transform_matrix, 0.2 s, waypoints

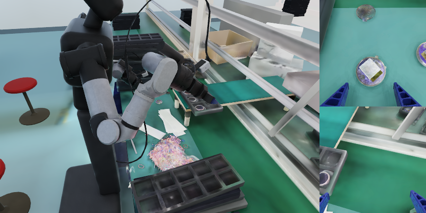R 441 -313 346, 79 22 -57, 28 -96 2, 103. L 292 281 34, 73 0 -69, 0 -100 1, 59. Camera 94 -951 787, 18 80 -58, 97 -22 0
right matrix: 0.544 0.282 0.791 0.441 0.178 -0.959 0.220 -0.313 0.820 0.021 -0.572 0.346; gripper: 0.103
left matrix: 0.686 -0.001 0.727 0.292 0.003 -1.000 -0.004 0.281 0.727 0.005 -0.686 0.034; gripper: 0.059

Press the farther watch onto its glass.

left matrix: 0.685 0.002 0.728 0.310 0.005 -1.000 -0.002 0.281 0.728 0.005 -0.685 0.026
